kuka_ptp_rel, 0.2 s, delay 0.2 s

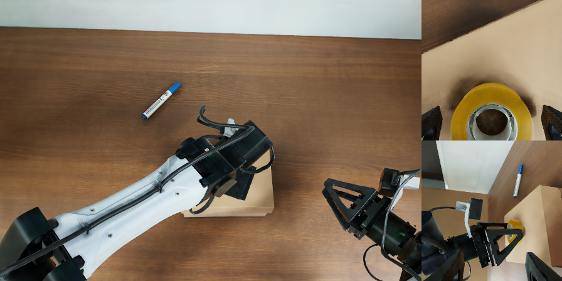R joints -38 54 31 -37 -77 20, 234 -217 211, 67 71 -20, -1 -25 -97, 48. L joints -48 102 78 -48 -9 -26, 290 -31 120, 33 -12 -94, -35 -94 0, 74. Camera 58 6 811, 40 -1 -91, 3 -100 2

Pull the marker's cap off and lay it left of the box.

R: GRIP(47.4)
L: PTP_REL {A1 0.43, A2 -1.83, A3 5.02, A4 -5.90, A5 0.23, A6 0.59}
L: GRIP(75.6)
